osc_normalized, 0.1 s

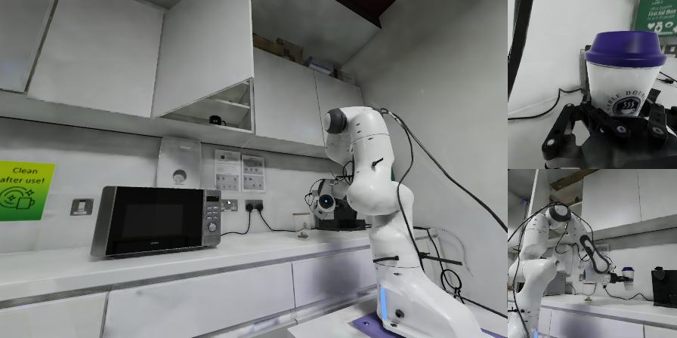R 560 -328 161, 70 -71 -9, -71 -71 2, 77. Camera -367 600 134, 89 -38 25, -39 -92 -3

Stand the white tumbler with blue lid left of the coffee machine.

[0.000, -0.020, -0.046, 0.000, 0.000, 0.000, 0.16]
